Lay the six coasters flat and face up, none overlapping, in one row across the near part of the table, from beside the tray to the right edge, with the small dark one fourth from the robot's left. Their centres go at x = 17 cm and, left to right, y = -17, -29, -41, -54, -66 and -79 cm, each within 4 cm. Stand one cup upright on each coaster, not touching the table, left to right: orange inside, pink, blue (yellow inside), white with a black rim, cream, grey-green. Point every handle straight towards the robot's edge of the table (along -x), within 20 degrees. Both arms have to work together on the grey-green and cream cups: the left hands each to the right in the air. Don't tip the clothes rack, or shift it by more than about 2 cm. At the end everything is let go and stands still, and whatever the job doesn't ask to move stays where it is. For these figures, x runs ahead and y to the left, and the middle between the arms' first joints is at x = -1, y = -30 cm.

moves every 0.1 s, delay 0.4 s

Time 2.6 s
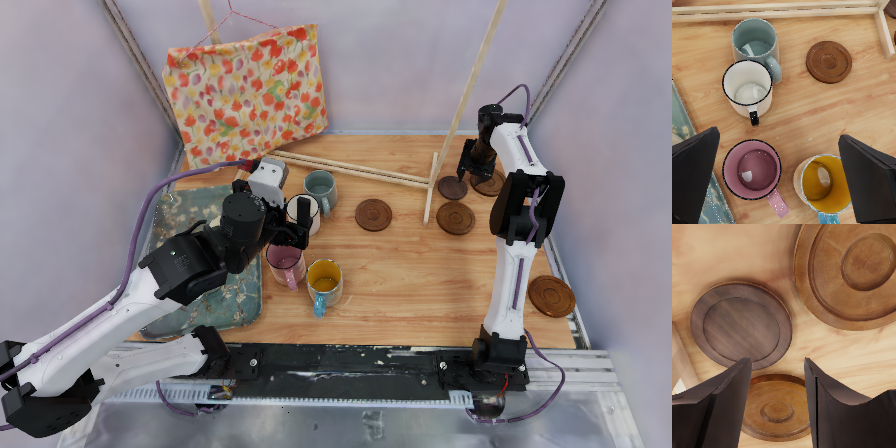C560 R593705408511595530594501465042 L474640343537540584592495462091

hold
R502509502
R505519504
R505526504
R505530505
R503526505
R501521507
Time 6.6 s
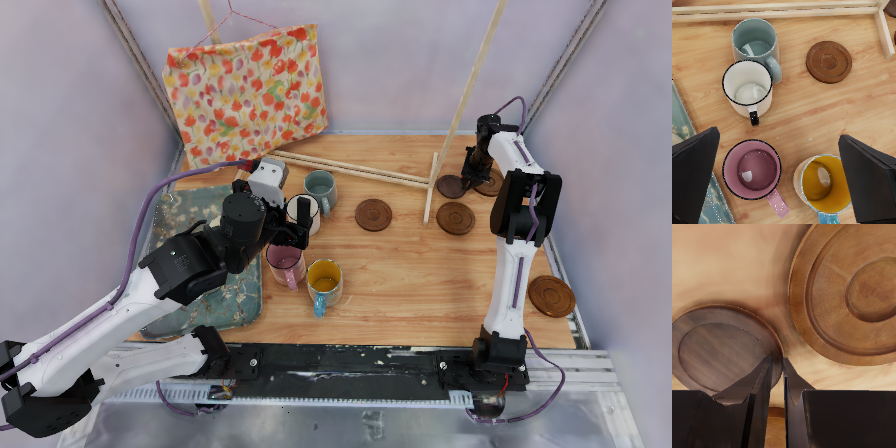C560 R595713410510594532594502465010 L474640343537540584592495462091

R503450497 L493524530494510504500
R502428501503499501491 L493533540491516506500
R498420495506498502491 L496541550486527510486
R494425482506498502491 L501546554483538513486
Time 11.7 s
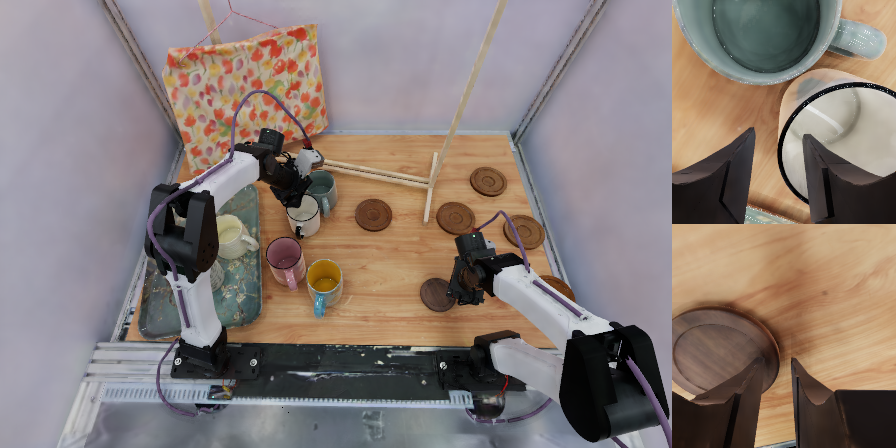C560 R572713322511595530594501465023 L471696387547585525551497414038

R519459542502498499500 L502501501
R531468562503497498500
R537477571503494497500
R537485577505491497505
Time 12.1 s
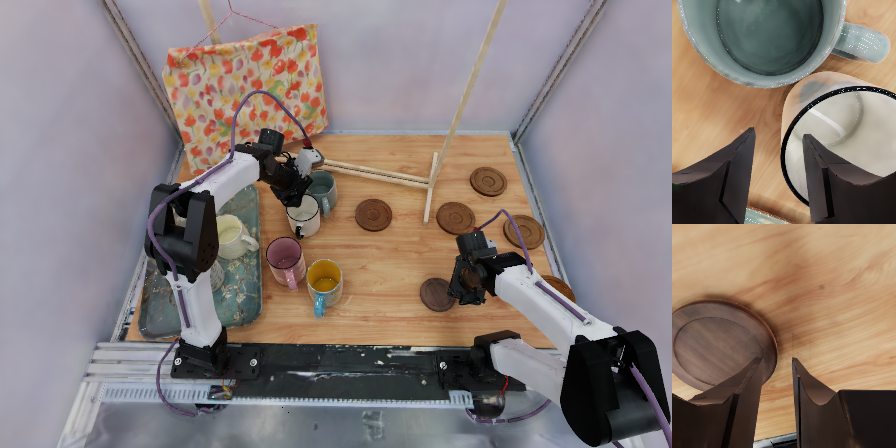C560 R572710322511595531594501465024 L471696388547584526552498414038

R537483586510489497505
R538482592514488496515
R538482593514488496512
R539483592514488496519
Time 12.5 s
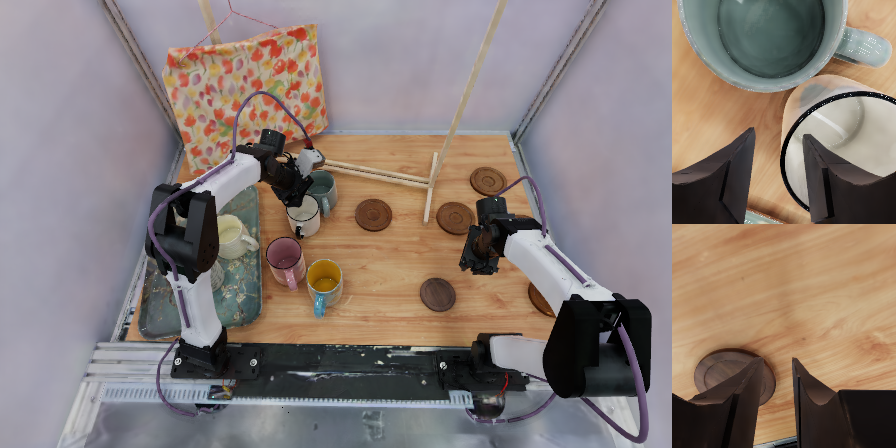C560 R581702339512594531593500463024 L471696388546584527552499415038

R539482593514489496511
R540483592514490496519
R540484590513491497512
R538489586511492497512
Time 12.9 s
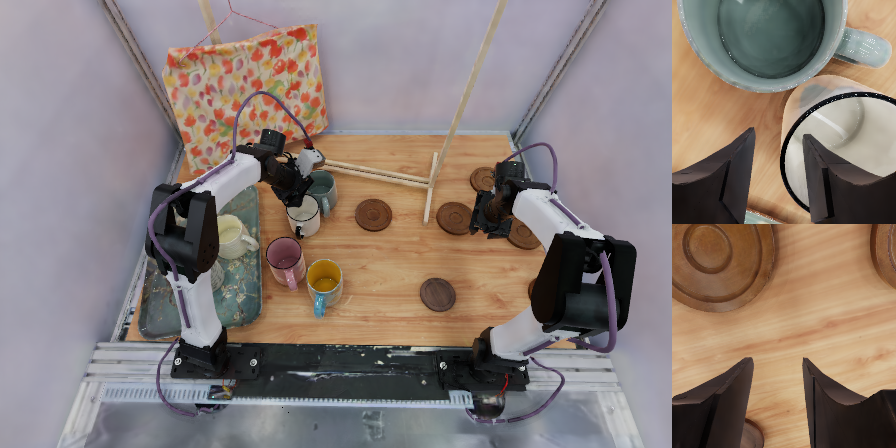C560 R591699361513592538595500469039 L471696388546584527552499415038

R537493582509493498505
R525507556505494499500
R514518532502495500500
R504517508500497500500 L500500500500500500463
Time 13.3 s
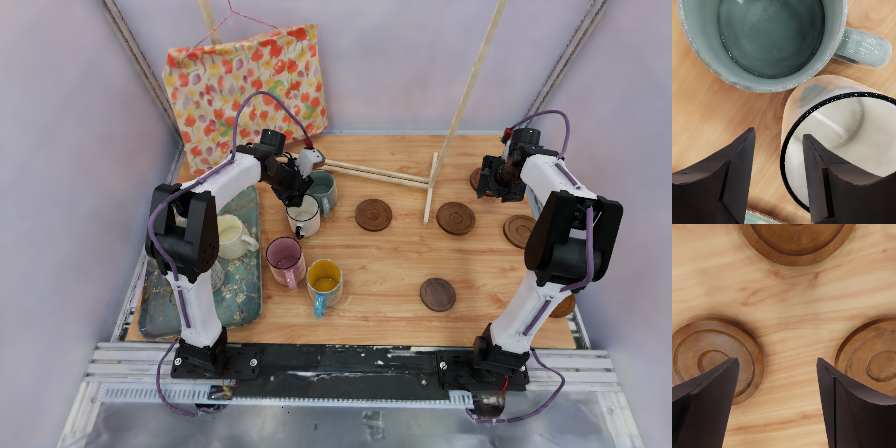C560 R604696393512586550597500477061 L471696388546584527552499415038

R502506505 L500500500500500500463
R503498506503498499500 L500500500500500500476
R502496506503498500500 L499500500500500501495
R502497505503498500500 L499500500500500500495
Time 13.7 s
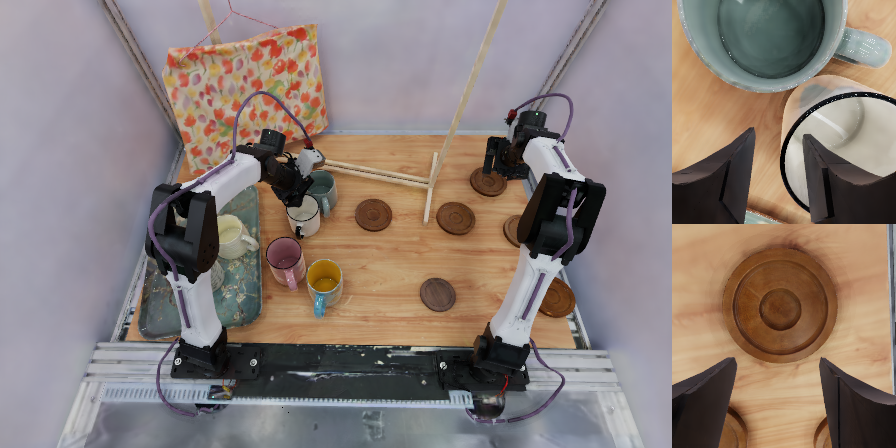C560 R612699410511583554598500480065 L471696388546584527552499415038

R502497505 L499500500500500500495
R503497504
R502498502
hold
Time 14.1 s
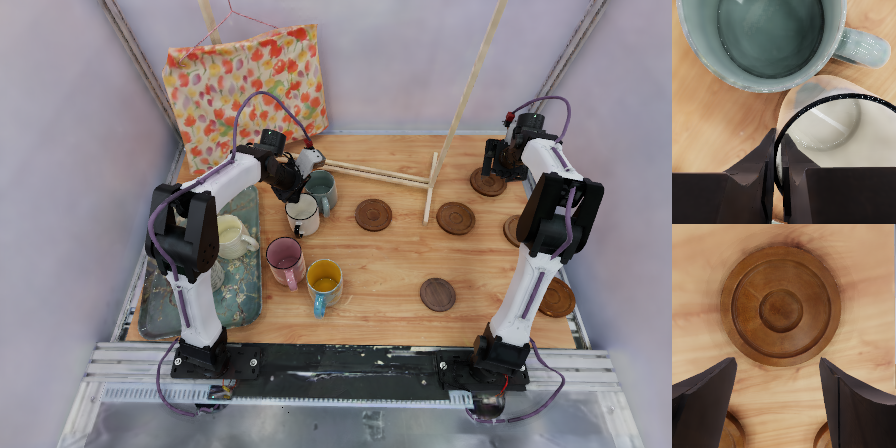C560 R612701410510584554598500482065 L472696388546584527552499415006

hold
hold
hold
L500487500
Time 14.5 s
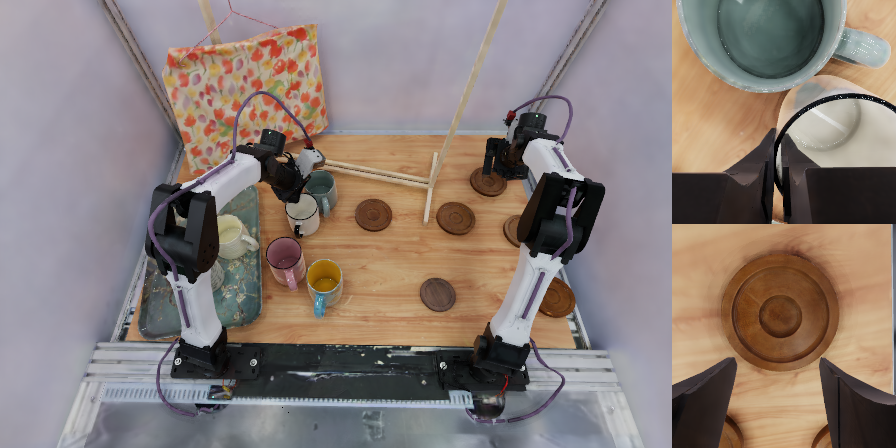C560 R613701411509583556598500483065 L472696388546584527552499415006

L500473500
L500449498
L502424498
L507405497503500498495
L510398490504500498495
L527416472
L544437456499498499495
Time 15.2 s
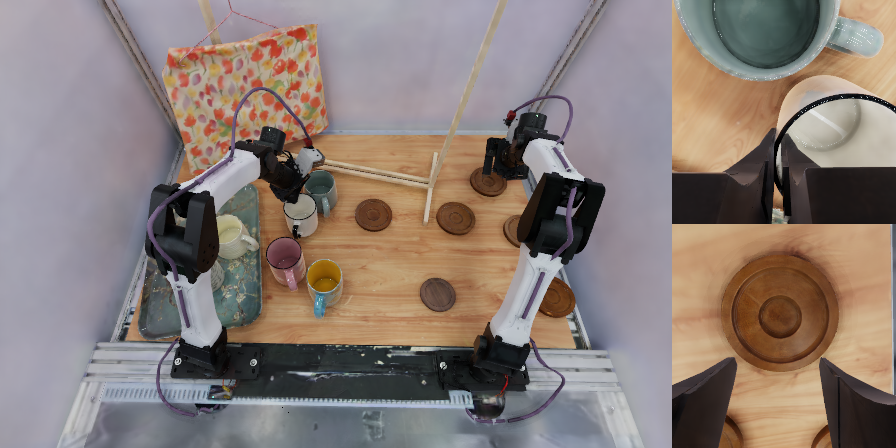C560 R613701411509583556598500483065 L471692387544586524553497415006

L559467446497497499495
L566481445499495498495
L566485453503492496495
L563488460505489495495
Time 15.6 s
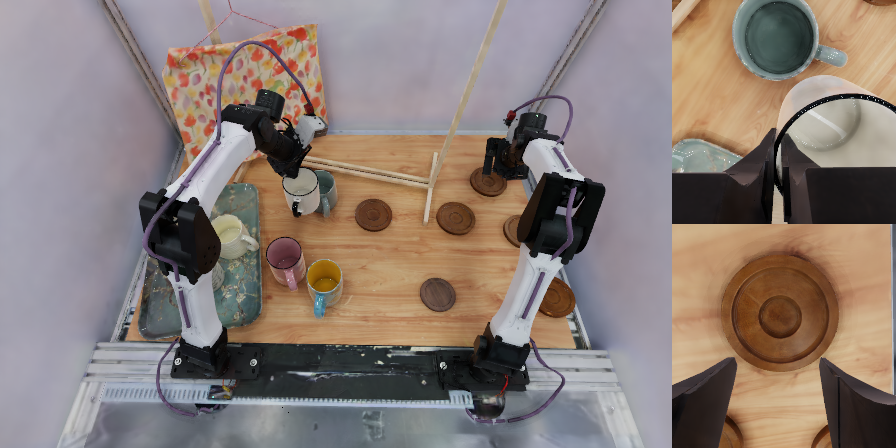C560 R613701411509583556598500483065 L475669388544585528552501414006

L565486468507488493495
L568486472508487492495
L570488472508488491495
L572494472507488492495
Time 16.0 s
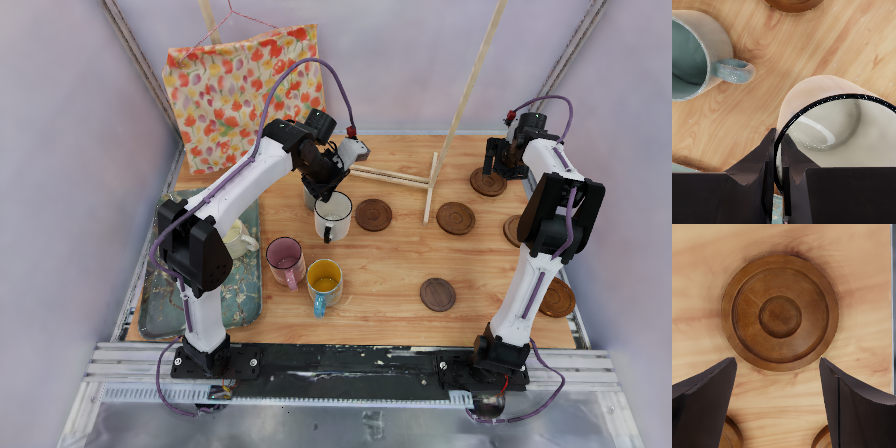C560 R613701411509583556598500483065 L496671368540589520549497413006

L574500473505488493495
L577501475505488492495
L579497476505488491495
L578493474506489490495
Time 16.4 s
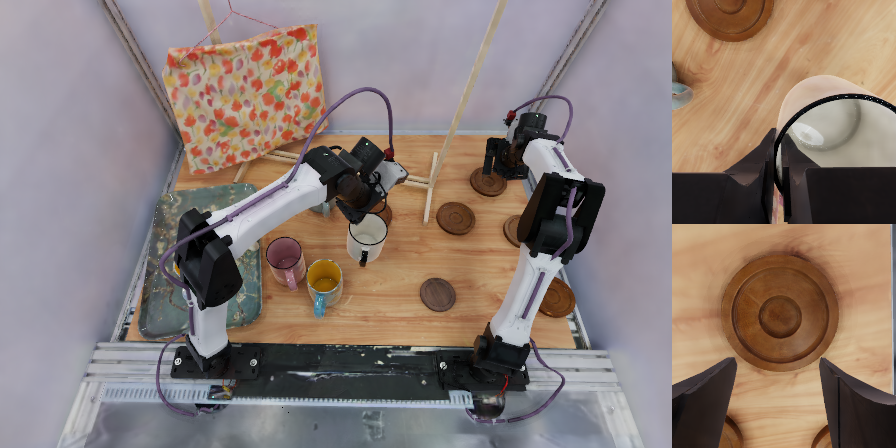C560 R613701411509583556598500483065 L516673354539589524552500415006

L575496474505489490495
L569503473504490492495
L546512483503491494495
L526518494503492495495
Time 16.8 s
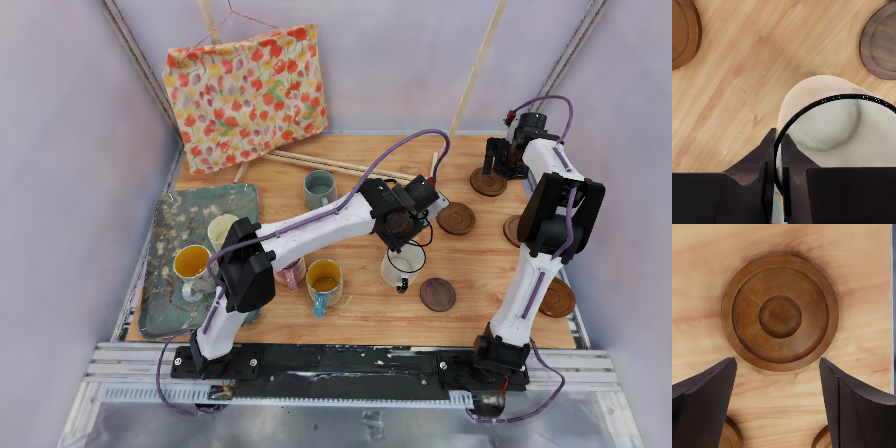C560 R613701411509582556598500483065 L537681342537589527556502417006

L507508503502493495495
L505491513504493493495
L510478514505494490495
L508479513505495492495
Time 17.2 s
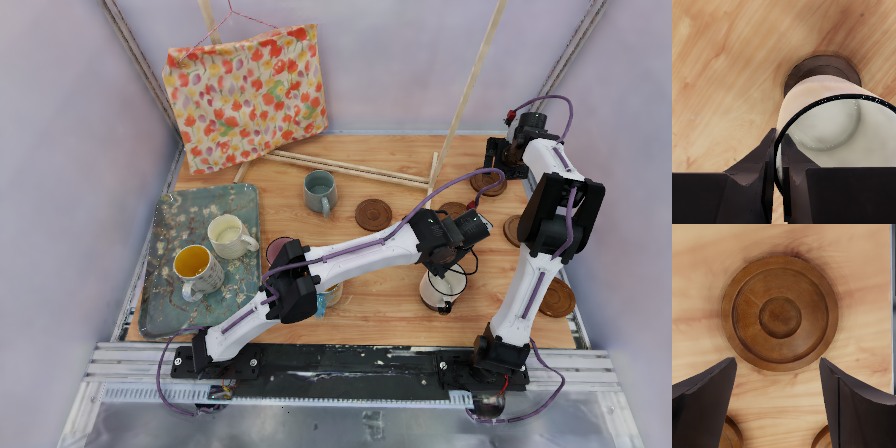C560 R613700411509582556598500483065 L557689331538588529558502418006

L507479512504495492495
L506479512504496493495
L506479511504496493495
L505480509503497494495
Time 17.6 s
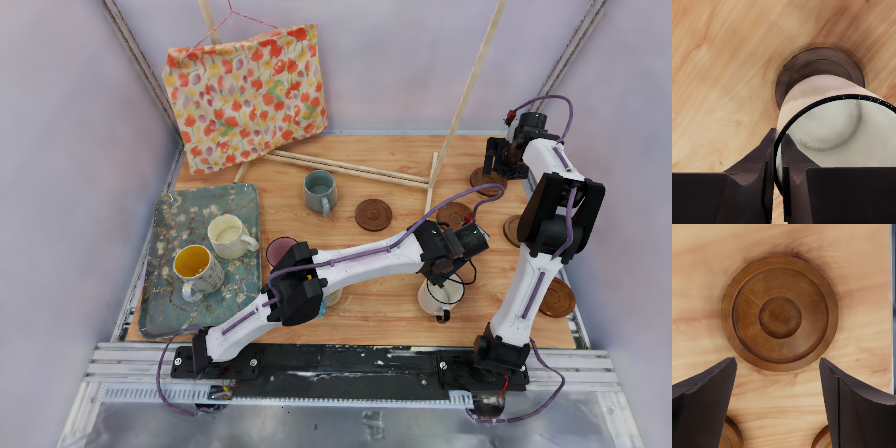C560 R613700411509582556598500483065 L557694330536589529559502419006

L505481507502498494495
L504482503502500495495
L504483500501500496495
L503486499501501497495
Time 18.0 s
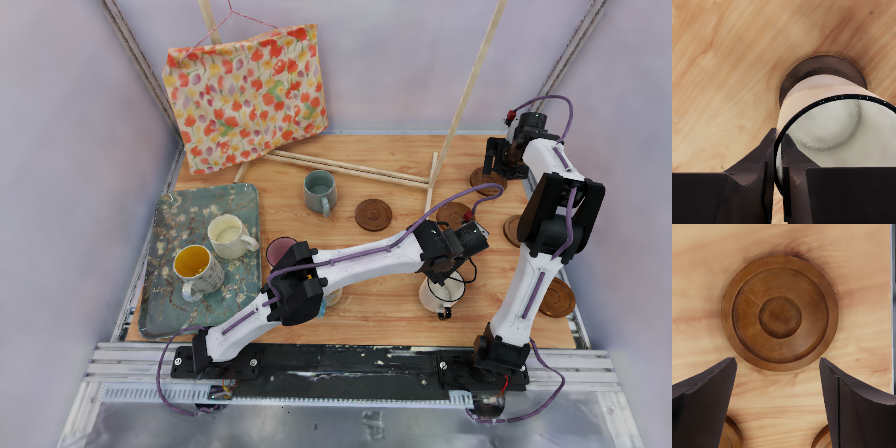C560 R613700411509582556598500483065 L558693331537588531561503421006

L502492498
L502498498
L502501498
L502501498
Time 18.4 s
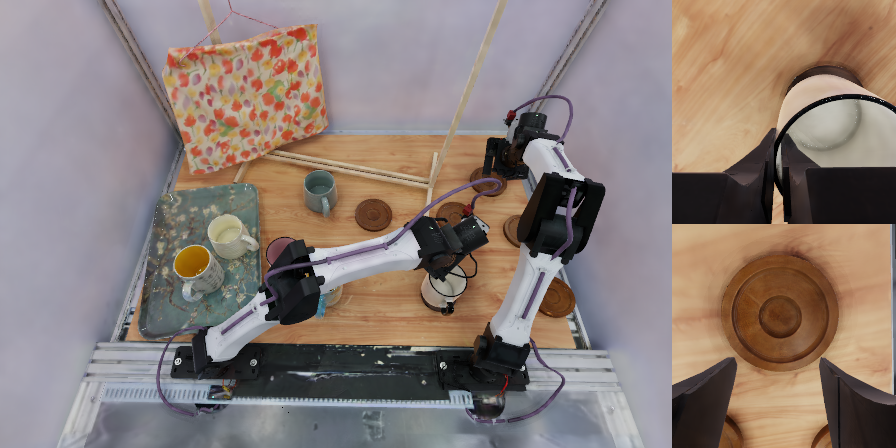C560 R613700411509583556598500483065 L558690333539586534563502422006

L502501498
L501502498
L500504498
L499506498
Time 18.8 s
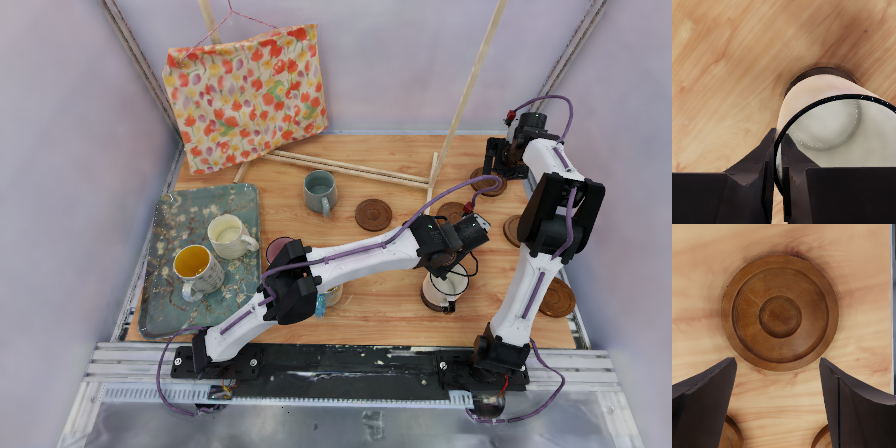C560 R613700411509583556598500483065 L558688333540585534563502422006

L498507498
L498507498
L498507498
L498507498
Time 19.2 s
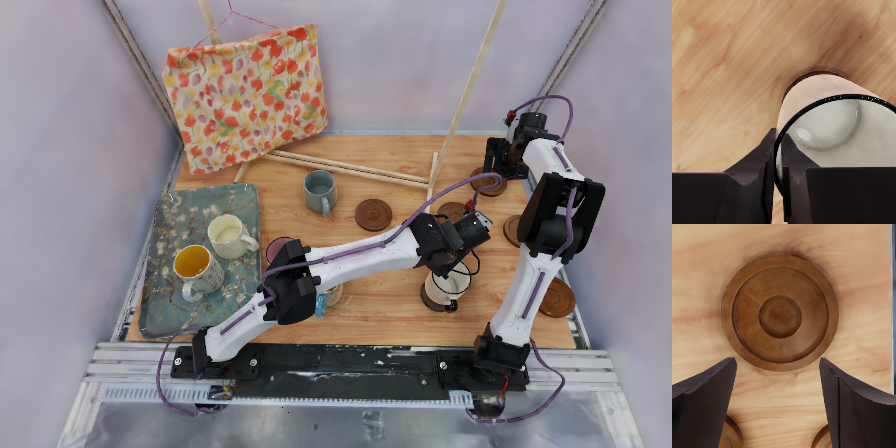C560 R613700411509583556598500483065 L559687334541584535563501422006

L499506499
L499506499
L499506499
L499506499
L500505499
L500505500
L500512500
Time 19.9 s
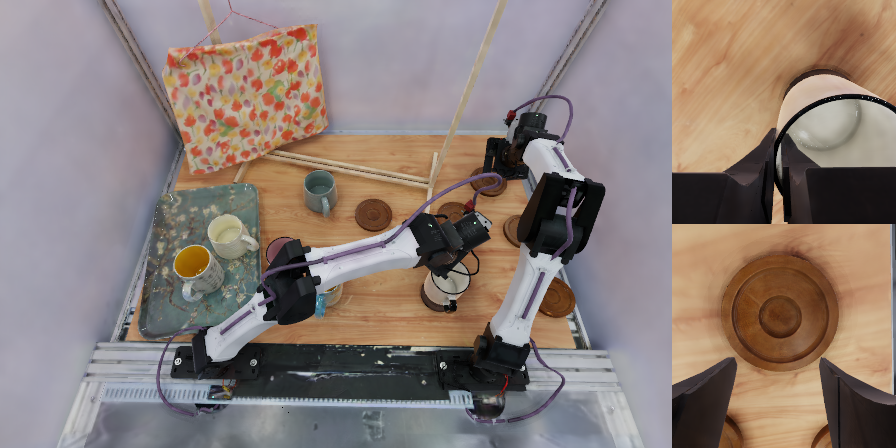C560 R613700411509583556598500483065 L559687334541584535563501422006

L500518499
L500524499
L501526499
L504518501
L507511502501500496495
L503511501
L500511500
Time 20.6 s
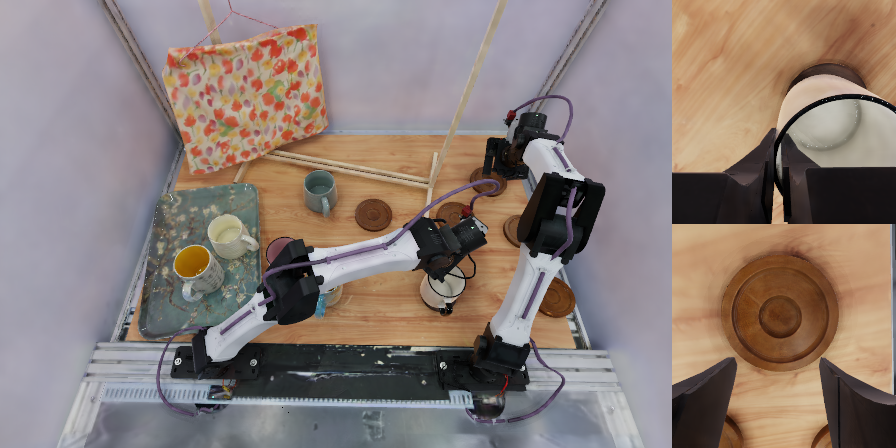C560 R613700411509583556598500483065 L557693333538586534563503422006

L500511500500499500523
L500510500500499500523
L499506500499499501521
L497501499
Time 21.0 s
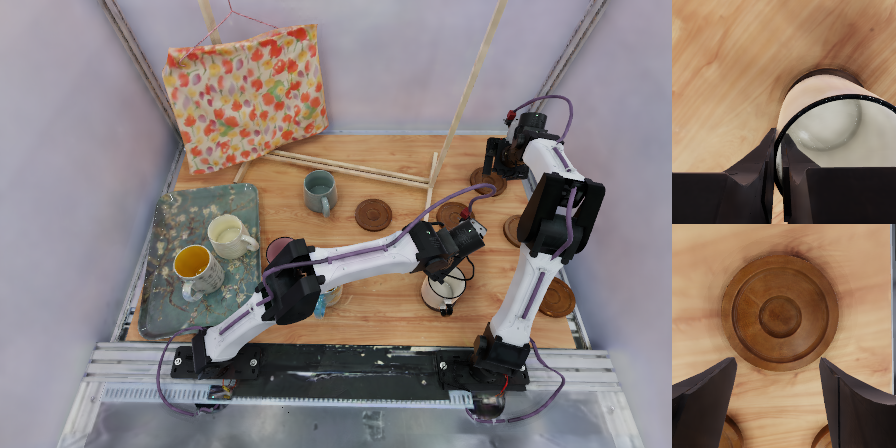C560 R613700411509583556598500483065 L559694333541585534563501422006

L496488499
L496474498
L494455497499501503500
L488447495499502504500
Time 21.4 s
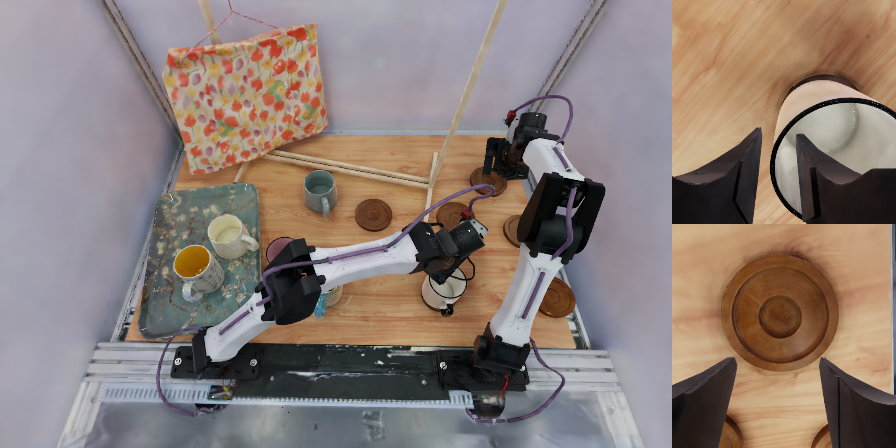C560 R613700411509583556598500483065 L560694334542584535563500422028

L472457490498505508500
L458471485497507511500
R492504509 L448491481497509514500
R483507518 L447487480498510510500
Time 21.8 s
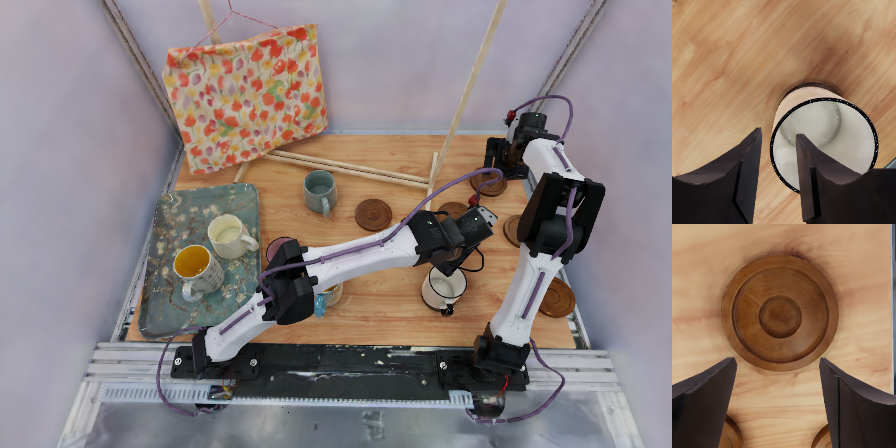C560 R613700411509583556598500483065 L562679335548580536563498422028

R479519523 L448478481500511503500
R474534522 L454473484502512498500
R480541512497501500500 L453479485502514496500
R491538507498502500500 L452487486502515496500
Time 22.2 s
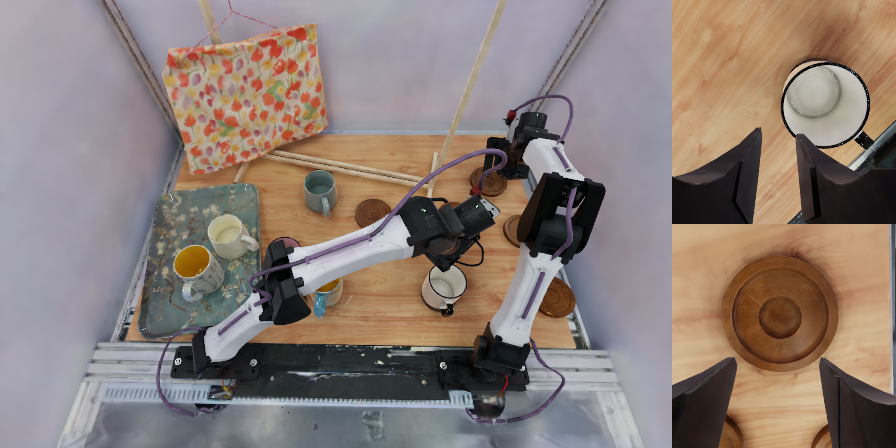C560 R613700411509582556598500483065 L557672332545583534559501420028

R500526505 L445497485502517496500
R502520504 L440501485503519496500
R502518501 L431502486503522495506
R501518498 L426500489503525495506
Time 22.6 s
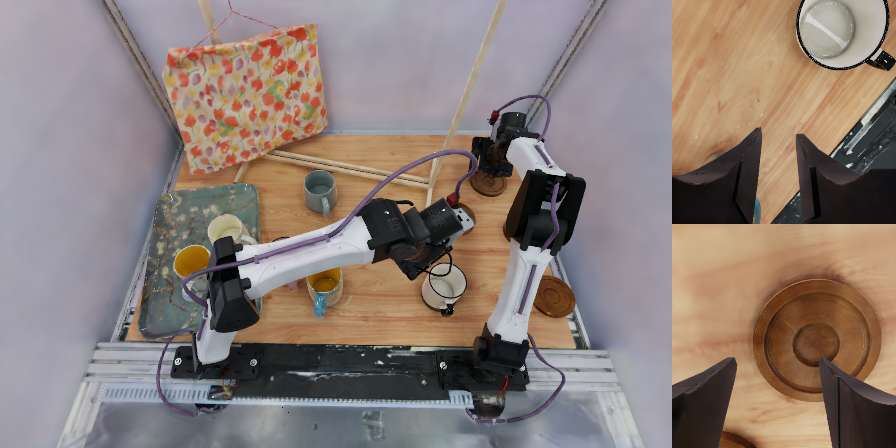C560 R605707418508583555599501484065 L538666324545585528549503413028

R501517497 L422502506503526495507
R501516497 L421505520503527496500
R501516497 L432513539502526497500
R501516496 L442522547500526500500
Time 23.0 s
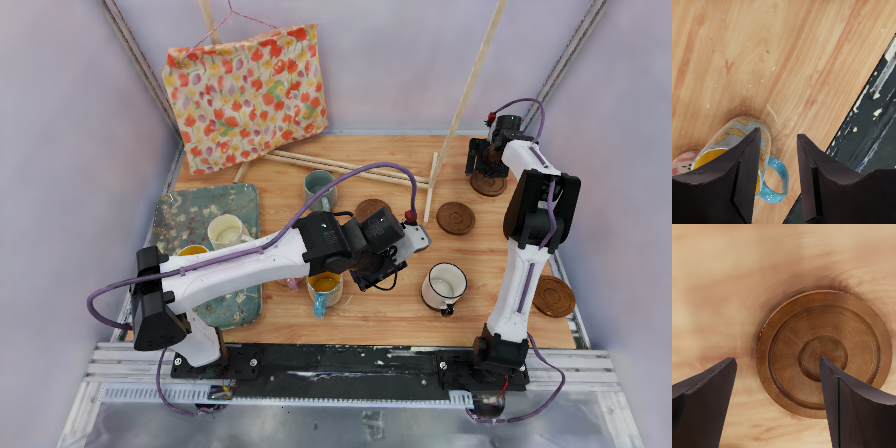C560 R605709420509582557599501484065 L516667319550584521534503406031

R500515496 L465534530498523501500
R500510497 L483544510496521501500
R500503500 L498535492495517500500
L504521489496512498500
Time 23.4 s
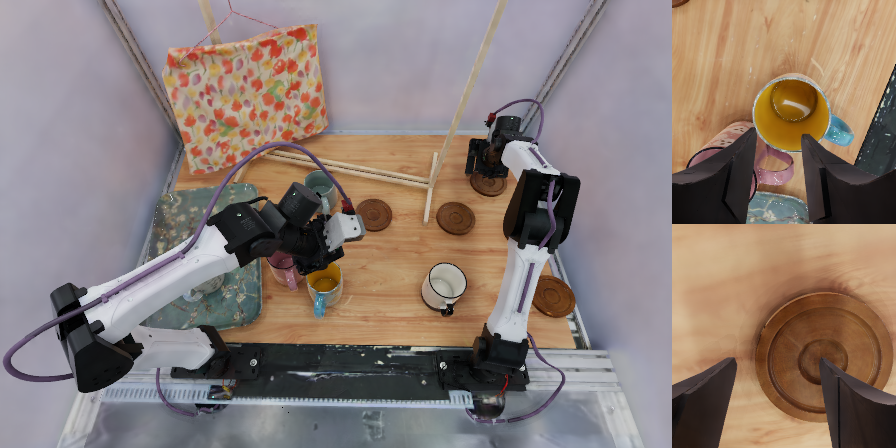C560 R605710420509581557599501483065 L493665327557580518522506403035

L506509494497508498500
L504507494496505498500
L502508493495504499500
L501509492494503500500
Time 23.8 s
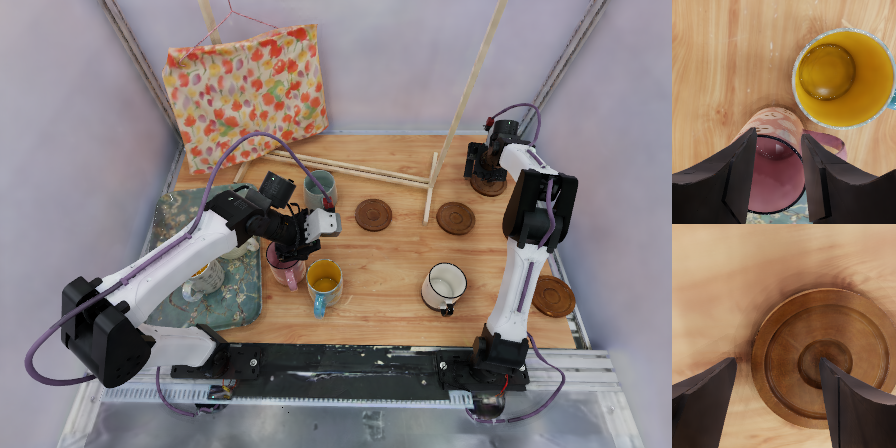C560 R605713419510582556598500482065 L482675336557581509507507400035

L500509493495502500500
L499507494496501501500
R500500499499500500460 L498504496497500501500
R500500499499500500460 L498501498
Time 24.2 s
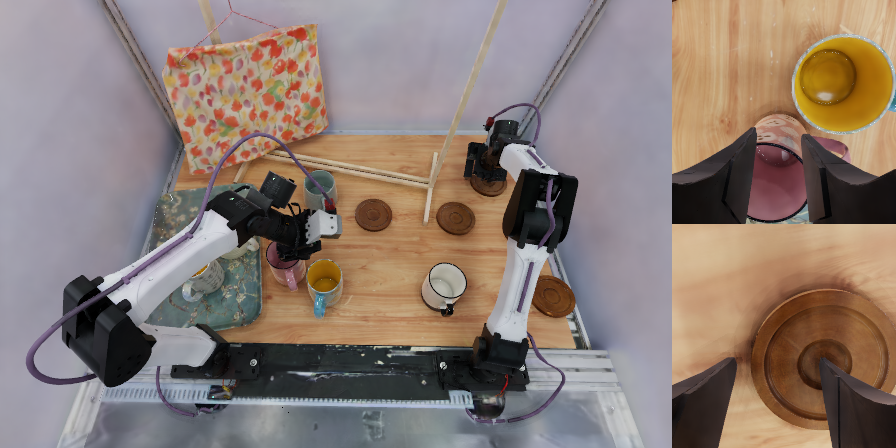C560 R605713419510582556598500482065 L484675336559580508503508400036

R499499499499500500460 L498500499
R499499499499500501465 L498500499
R498499499499500501465
R499499498499500501465
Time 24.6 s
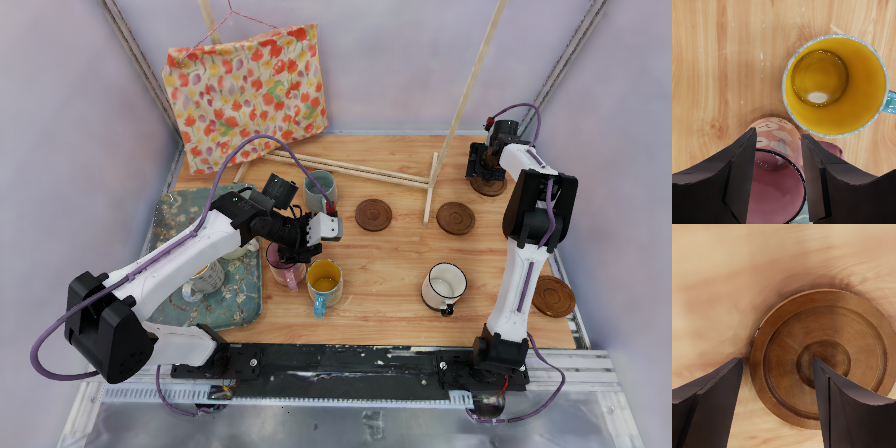C560 R606713419511582556598500482046 L484677335560580504501505400036

R498499499
R499499499
R499499499 L500499502
R499499499 L500499502
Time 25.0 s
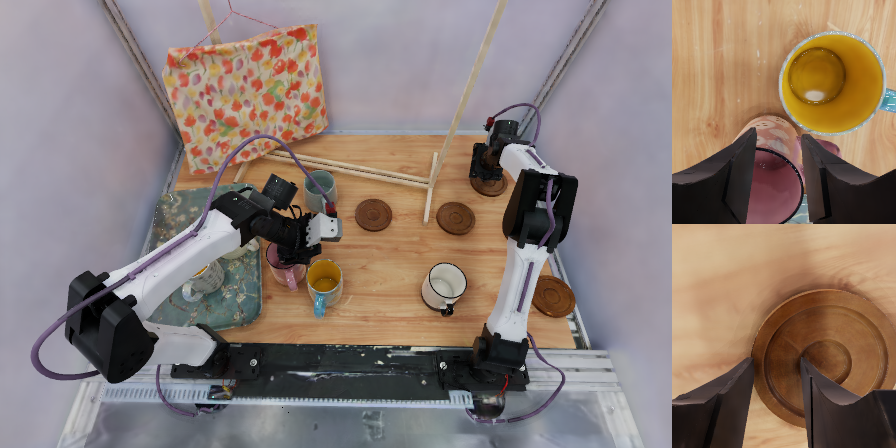C560 R606713419511582556598499482036 L483677334559581503501503400036

R498499499 L500499502
R499499499 L500499501
R499499499
hold
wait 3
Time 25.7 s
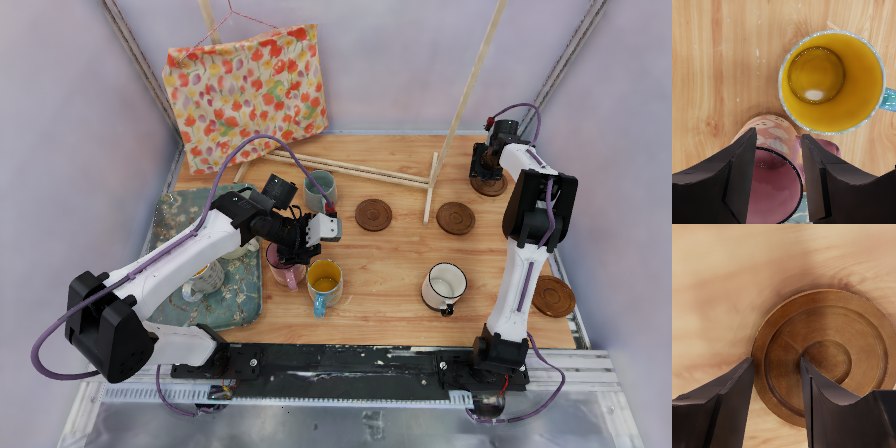C560 R606713419511582556598500482036 L483677334559581503501503400036

hold
hold
hold
hold
